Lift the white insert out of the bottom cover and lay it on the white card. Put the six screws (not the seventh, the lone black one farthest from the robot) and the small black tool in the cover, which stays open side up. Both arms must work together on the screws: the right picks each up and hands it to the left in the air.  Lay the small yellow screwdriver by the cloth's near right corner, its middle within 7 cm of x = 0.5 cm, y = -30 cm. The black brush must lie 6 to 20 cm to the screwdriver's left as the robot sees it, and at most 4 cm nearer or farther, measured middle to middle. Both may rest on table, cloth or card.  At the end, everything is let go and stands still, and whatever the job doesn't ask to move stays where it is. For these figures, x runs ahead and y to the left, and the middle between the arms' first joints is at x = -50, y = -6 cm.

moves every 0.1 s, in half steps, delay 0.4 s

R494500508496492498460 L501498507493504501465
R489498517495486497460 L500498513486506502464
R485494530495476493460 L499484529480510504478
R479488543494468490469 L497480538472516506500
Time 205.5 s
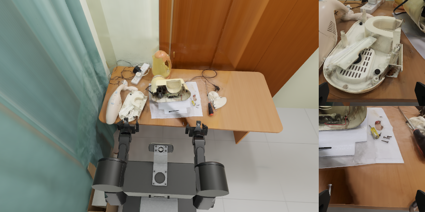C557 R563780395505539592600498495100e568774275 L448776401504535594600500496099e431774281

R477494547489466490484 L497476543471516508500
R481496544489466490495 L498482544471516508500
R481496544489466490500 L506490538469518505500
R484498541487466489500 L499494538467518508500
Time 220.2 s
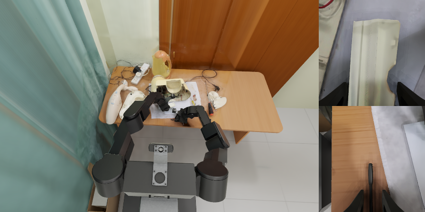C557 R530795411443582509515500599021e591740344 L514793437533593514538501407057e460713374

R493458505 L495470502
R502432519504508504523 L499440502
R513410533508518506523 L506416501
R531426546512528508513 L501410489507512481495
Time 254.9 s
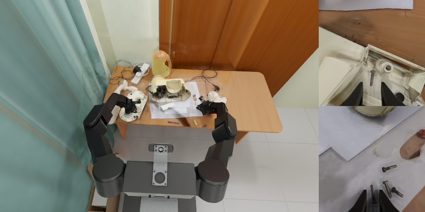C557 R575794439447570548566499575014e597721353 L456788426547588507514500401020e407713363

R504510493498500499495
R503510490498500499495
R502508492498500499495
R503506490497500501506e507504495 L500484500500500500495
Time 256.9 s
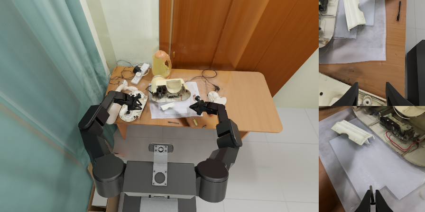C557 R555779429424552540550507586006e604729342 L469767422573568504508498400031e402713360

R433472487510482516500 L530492499500502478500
R431470486510482516500 L530496497502502479500
R427468482513480520500 L531492500502500474500
R431470486511480519500 L526496497499502479500
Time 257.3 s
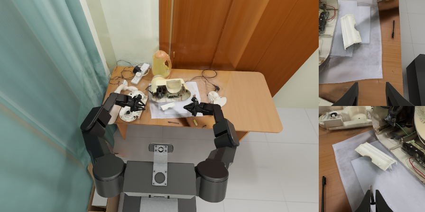C557 R543774426413537533538508592006e601731344 L475766421583556503505498400031e403717359

R426468483509480518500 L529496496499502479500
R427464486511480519500 L531492500501502476500
R436464489512482517500 L529496496500502478500
R431462491512482517500 L530498497499500479500
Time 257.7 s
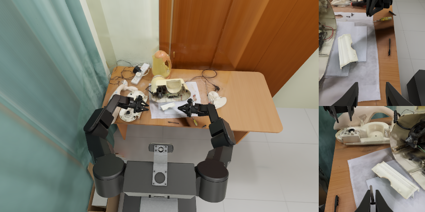C557 R532771422406524524527507596006e596733346 L482766419591541501502498400031e406720359

R428454491515480519500 L530496497501500476500e521504508
R432456493512482517500 L528496498502502479500e520502510
R458464504508490506500 L537508489502506483500
R488474512506498501500 L549492495501504471500
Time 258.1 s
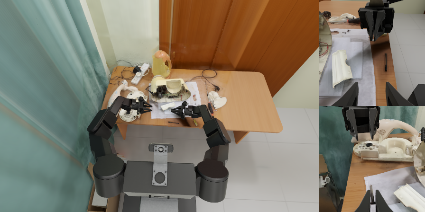C557 R519770416401510513514506599006e590734349 L488765417596527498499498400031e410723360

R499474515506500501500 L538502492499504484500
R500474513506500501500e504476515 L532512494496500494500
R500476513e504476515 L522508500499498497500
R505480512506498496500 L529500501498500495500
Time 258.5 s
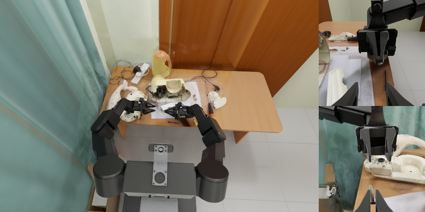C557 R509766413400500504504503600006e585734352 L494762416600508497497501400031e414725361

R506478514 L530494499499502493500
R501488507 L523496503
R501494503 L513500504
L513502504
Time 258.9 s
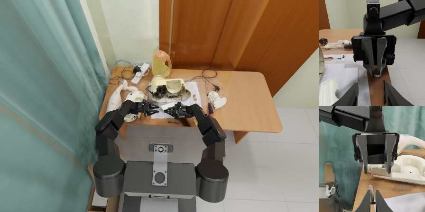C557 R509766413400501504504501600006e585732353 L501764415600502495495500400031e419727362

L514500503
L517498502
L516498503
L510498503
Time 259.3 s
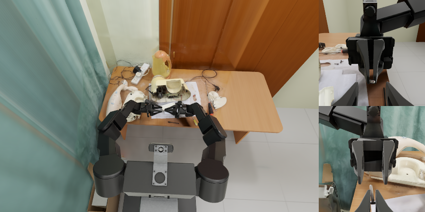C557 R509764414400501504504500600006e585731354 L505763414600500494494500400031e422728363

L505498503
L500498504
L498498504
L498498504
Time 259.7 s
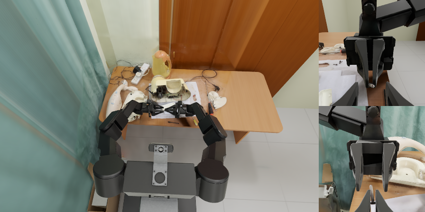C557 R509764414400501504504500600006e586731354 L508763414600500494494501400031e424728364

L498498504
L498498504
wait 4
L500500500500498500495
L500500500500498500495
L499500497502502501490
L498498499502502501490
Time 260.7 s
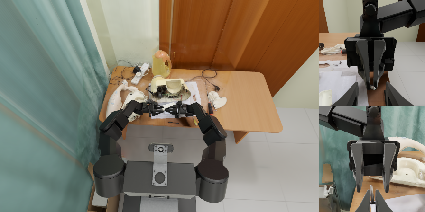C557 R509764414400500504504500600006e586731354 L508763414600500494494500400031e424729364

L500500500501500503490
L502498501501500503491
L499496502500500500493
L500496500501500498495
